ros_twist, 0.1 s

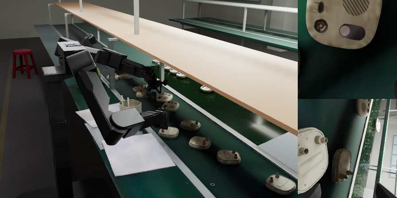R 423 -222 119, 57 72 -39, 30 26 92, 58. L 552 187 97, 35 -2 -94, -65 -72 -23, 99. Camera -245 -1646 804, 35 87 -34, 93 -37 0

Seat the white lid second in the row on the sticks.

right_twist: {linear: {x: 0.003, y: 0.019, z: 0.085}, angular: {x: 0.46, y: 0.27, z: 0.03}}
right_gripper: {position: 0.059}
left_twist: {linear: {x: 0.059, y: 0.029, z: -0.058}, angular: {x: 0.19, y: 0.21, z: -0.55}}
left_gripper: {position: 0.100}
